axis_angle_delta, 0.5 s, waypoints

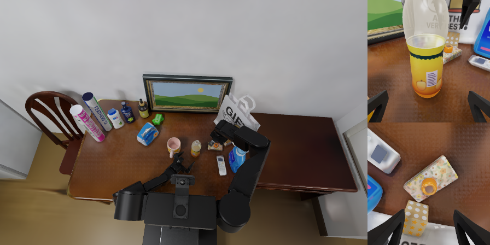R 498 -223 111, 0 -2 -100, 64 76 -1, 61. L 371 -23 79, 75 -64 -17, -65 -76 0, 99. Camera -87 -4 1350, 50 2 -87, 6 -100 1

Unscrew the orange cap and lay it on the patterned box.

right position: -0.1 -0.1 0.2; rotation: 0.94 0.27 -0.21 0.5; gripper: 6.2
left position: 0.0 0.0 0.0; gripper: 10.0
